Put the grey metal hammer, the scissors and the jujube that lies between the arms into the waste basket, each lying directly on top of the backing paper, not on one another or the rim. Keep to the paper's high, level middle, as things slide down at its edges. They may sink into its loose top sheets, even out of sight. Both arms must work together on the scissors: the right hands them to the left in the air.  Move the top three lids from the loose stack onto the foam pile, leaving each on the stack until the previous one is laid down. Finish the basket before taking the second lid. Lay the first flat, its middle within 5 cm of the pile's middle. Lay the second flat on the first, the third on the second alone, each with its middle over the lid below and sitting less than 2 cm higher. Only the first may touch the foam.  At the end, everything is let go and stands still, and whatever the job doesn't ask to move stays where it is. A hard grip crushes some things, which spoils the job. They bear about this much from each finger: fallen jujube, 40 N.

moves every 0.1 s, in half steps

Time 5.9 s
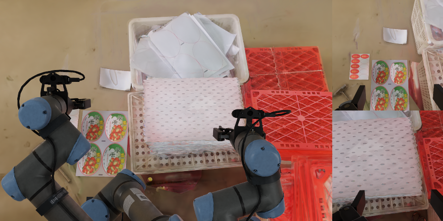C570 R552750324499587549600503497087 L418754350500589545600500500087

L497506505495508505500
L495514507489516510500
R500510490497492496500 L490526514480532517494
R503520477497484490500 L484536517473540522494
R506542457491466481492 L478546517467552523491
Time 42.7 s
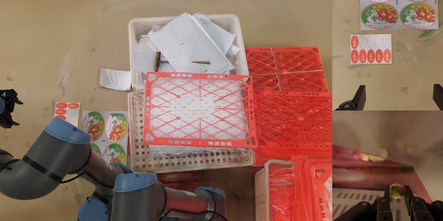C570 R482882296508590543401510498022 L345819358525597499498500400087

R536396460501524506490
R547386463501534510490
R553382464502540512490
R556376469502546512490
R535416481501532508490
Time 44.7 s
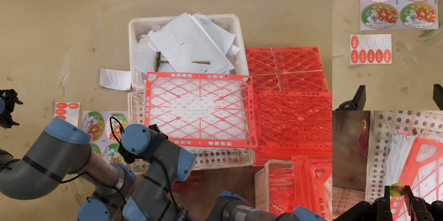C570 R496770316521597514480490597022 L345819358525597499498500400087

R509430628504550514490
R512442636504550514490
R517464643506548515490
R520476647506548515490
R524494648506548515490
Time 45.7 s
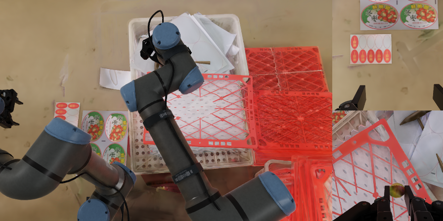C570 R505765381508599510557488581022 L345819358525597499498500400087

R524562632498552510490
R523568628498552510490
R522582620498552510490
R522590618497554509490
R521600612495554507490
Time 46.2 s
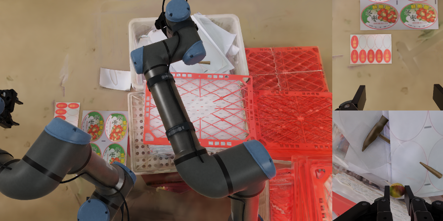C570 R510783409503600505586494550022 L345819358525597499498500400087

R520604608495552507490
R519610600495548507490
R519614596495546505490
R516612577494536503490
R513606561496528503490
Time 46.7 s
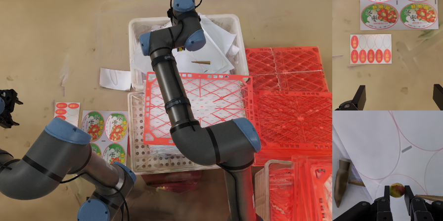C570 R514808430501600501598499518022 L345819358525597499498500400087

R507582533498516502490
R503562522500510500490
R501540508
R501532504
R500516500
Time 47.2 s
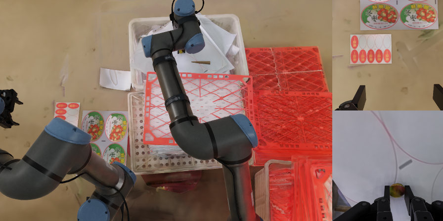C570 R515819434500600500599500512022 L345819358525597499498500400087

R500508500
hold
hold
hold
R498500500500502500514
R498500500500502500507
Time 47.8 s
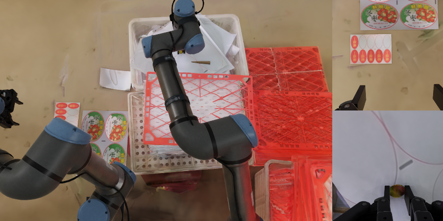C570 R515820434500600500599500511026 L345819358525597499498500400087

R500500500500500500516
R500500500498498500507
R504484499498500500507
R508466497
R542448486498504502500
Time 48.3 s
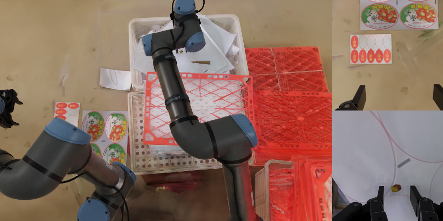C570 R516817433500600499599500511038 L345819358525597499498500400087

R571438477498504502500
R614450465496506503500
R633472456494508501500
R648494449492508501500
R648502449492508501500
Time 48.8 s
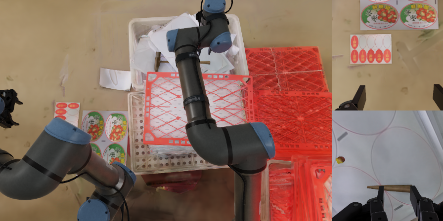C570 R543810425499600495600501506038 L345819358525597499498500400087

R646510448492508501500
R646514446494508501500
R643514442494508501509
R642514438494506501509
R640510432494506501513
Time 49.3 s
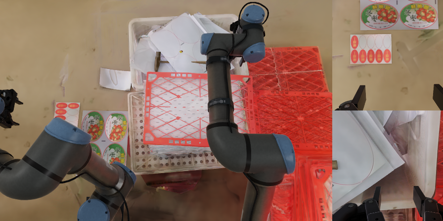C570 R576814412498599489600502500047 L345819358525597499498500400087

R636510425494506501505
R633506419496504501510
R631506416496504499506
R628502408496502499510
R623502405496502499505
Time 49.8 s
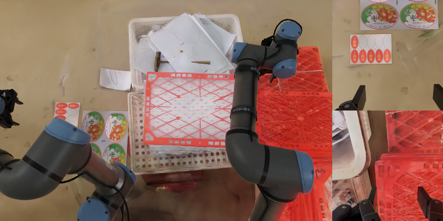C570 R605816393497599485600502497059 L345819358525597499498500400087

R618500397496500501508
R616498396
R613500392496500499500
R611504390
R607518389496500499500
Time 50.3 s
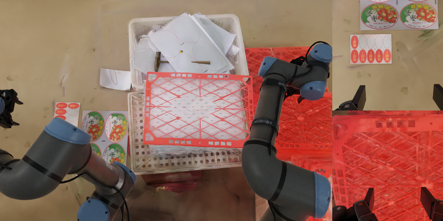C570 R631818369498598482600502497065 L345819358525597499498500400087

R605528389
R585546406498500498500
R567558419
R535556450
R518546469
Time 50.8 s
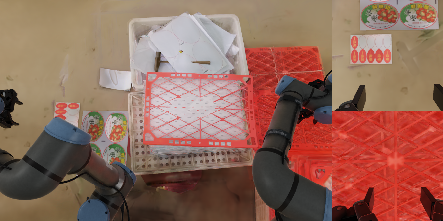C570 R647828351498598480600501496065 L345819358525597499498500400087

R503524491
R503512493
hold
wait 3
R497516494
R495532491
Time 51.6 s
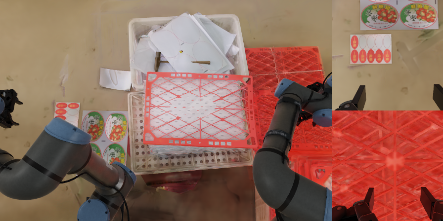C570 R647831350498598481600501496065 L345819358525597499498500400087

R495538491
R497532492
R499518496
R500508498
hold
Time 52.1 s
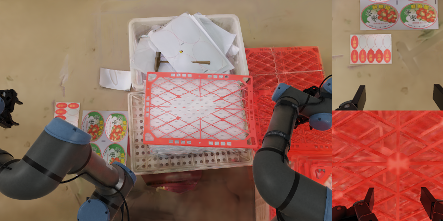C570 R647837349498598481600501496065 L345819358525597499498500400087

hold
hold
R500500500498500500476
R500500500498500500476
R500498500498500500478
R500500500500502500492
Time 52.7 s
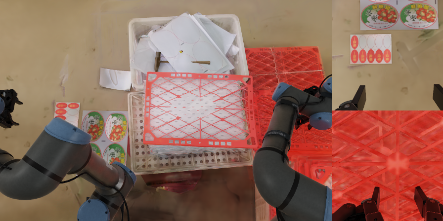C570 R647837348498598480600501496050 L345819358525597499498500400087

R500500500500502500492
R500500500500500500492
hold
hold
hold
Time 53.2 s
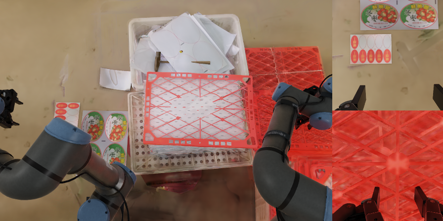C570 R647837348498598480600501496050 L345819358525597499498500400087

hold
R501486504
R501470506
R503446508
R503430508
R507406503504500499490
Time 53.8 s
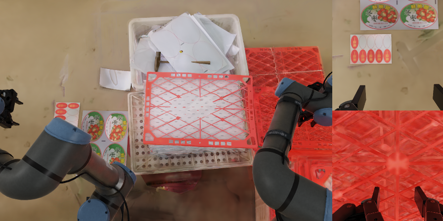C570 R647828349498598479600501496050 L345819358525597499498500400087

R510392499
R515370490506500501490
R518360485508498501490
R517350477510498500490
R512352474508498501490
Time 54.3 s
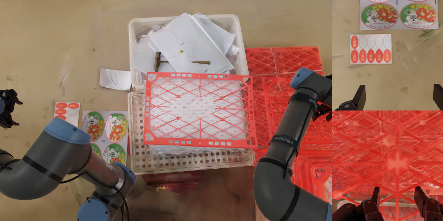C570 R650802347498599484600502497050 L345819358525597499498500400087

R485358478508500501490
R459366486508500501490
R417390498508502501490
R394410508506502499490
R369440518504504499490
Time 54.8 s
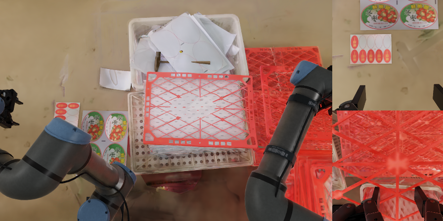C570 R636773345497599489600502496050 L345819358525597499498500400087

R364454521
R355470520502504500490
R355474516
R352482510504502499490
R352484508
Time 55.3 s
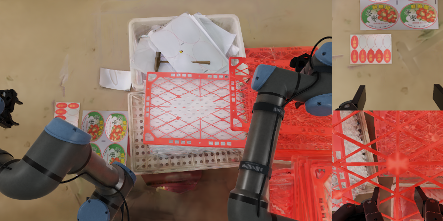C570 R603767349498600491600502494050 L345819358525597499498500400087

R351490502504500499490
R352492498
R353498492504500499490
R353500490506500499490
R352506486506498497490
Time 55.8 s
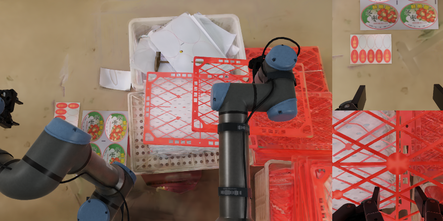C570 R573766348498600493600501494050 L345819358525597499498500400087

R354508484
R356518481504498499490
R358526483506498499490
R376546484
R395556487
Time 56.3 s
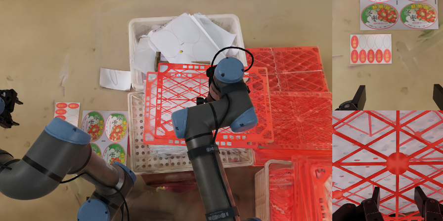C570 R538773344500600497600500496050 L345819358525597499498500400087

R436560491
R461552496
R488538498
R492526499
R498512500
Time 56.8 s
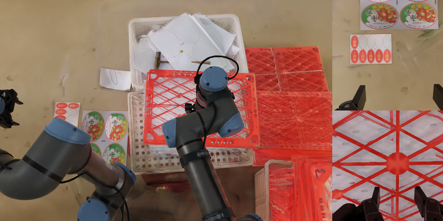C570 R531782343500600497600500496050 L345819358525597499498500400087

R498504500
hold
hold
R500500500502498500537
R500500500502500500537
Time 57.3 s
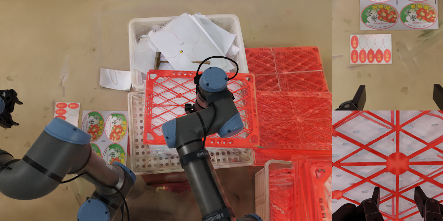C570 R531783343500600497600500496055 L345819358525597499498500400087

R500500500502500500537
R500500500500500500526
R500500500500498500514
hold
R504482499
